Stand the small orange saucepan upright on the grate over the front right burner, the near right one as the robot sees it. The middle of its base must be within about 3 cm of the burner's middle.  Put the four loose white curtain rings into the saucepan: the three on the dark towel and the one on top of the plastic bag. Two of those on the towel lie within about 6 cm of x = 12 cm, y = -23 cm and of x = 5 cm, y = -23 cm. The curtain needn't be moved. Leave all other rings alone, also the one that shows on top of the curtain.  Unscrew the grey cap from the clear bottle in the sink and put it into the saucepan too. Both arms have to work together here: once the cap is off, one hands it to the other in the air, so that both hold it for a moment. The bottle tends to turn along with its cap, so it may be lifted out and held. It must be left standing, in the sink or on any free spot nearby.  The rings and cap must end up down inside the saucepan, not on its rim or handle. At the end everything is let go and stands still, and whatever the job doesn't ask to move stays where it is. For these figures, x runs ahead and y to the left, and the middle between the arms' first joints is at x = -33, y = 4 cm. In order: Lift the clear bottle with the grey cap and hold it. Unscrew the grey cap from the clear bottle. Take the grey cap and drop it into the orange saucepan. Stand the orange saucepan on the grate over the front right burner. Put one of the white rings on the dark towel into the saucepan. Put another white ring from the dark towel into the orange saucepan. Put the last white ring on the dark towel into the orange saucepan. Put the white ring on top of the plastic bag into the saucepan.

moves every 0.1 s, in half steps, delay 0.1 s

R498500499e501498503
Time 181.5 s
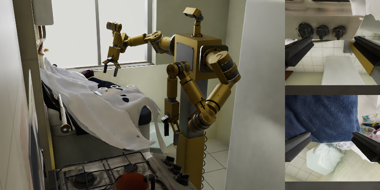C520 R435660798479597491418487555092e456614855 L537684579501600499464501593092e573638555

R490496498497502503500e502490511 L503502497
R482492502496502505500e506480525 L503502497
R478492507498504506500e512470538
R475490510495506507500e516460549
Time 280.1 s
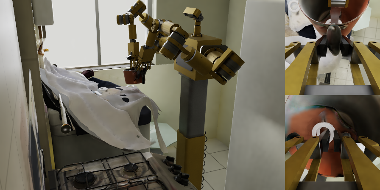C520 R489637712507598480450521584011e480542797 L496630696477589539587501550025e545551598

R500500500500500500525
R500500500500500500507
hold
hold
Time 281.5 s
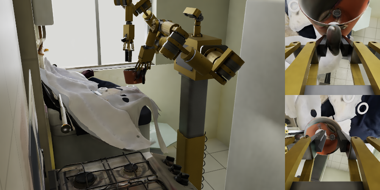C520 R475609720497599486449511586027e488535797 L496630696477589539587501550025e545551598

R493492502
hold
hold
hold
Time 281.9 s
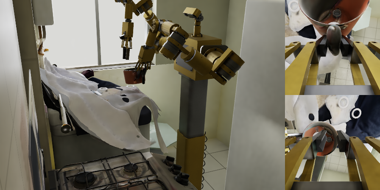C520 R473606721493599487449508586025e489535796 L496630696477589539587501550025e545551598

hold
R471526504e482510504
R398594522504504499500e438540511
R330678557513506500500e397580520
R312738599520504499500e381606529
R349742621523500496500e396608534
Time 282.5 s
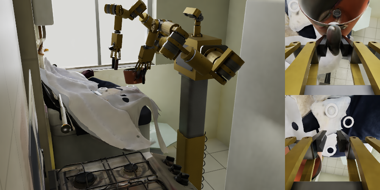C520 R448631728491599492449502586025e478543798 L496630696477589539587501550025e545551598

R411674604519500494500e433580526
R469578550508502496500e472536513
R496518511
hold
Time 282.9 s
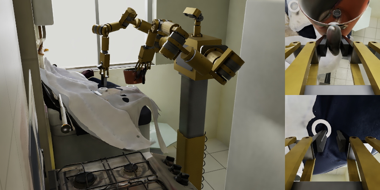C520 R431659745493600503450494586025e465557803 L496630696477589539587501550025e545551598

hold
hold
R496508494503500499500e500512483
R493524485506500496500e500534453
R496530482507500494500e500540449
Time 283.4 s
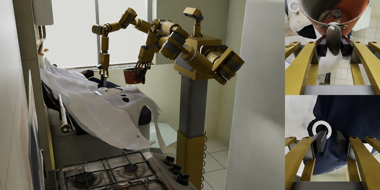C520 R430660744493600503450494586025e465558802 L496630696477589539587501550025e545551598

R500520487e501524468
R502508494
hold
hold
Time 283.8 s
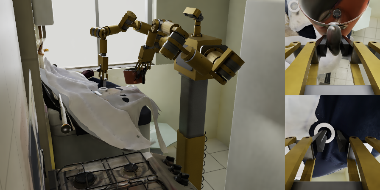C520 R430663741495600505450493586025e465562796 L496630696477589539587501550025e545551598

hold
R499502502500500500493
R501506503500500500493
R501506503500500500495
R501506504
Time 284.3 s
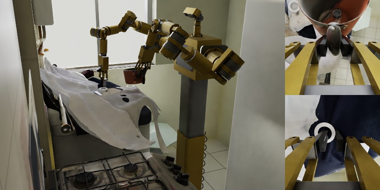C520 R431663741495600505449493586018e465562796 L496630696477589539587501550025e545551598

R499506504
R499506504
R499506502
R500504500
